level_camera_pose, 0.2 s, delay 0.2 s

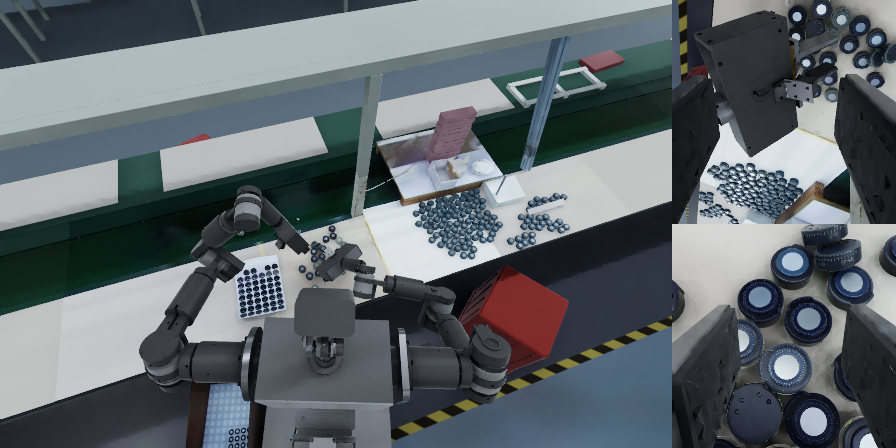R -26 1213 578, -45 75 48, 72 0 69, 37. L -99 973 508, 36 93 2, -59 22 78, 42. Camera 1278, 1 86 52, 100 -1 0
R494803394455575548572500569037 L475743377536593502441522578042

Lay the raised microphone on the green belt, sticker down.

R506805421469576557587499549037 L475744377536593501441522578043
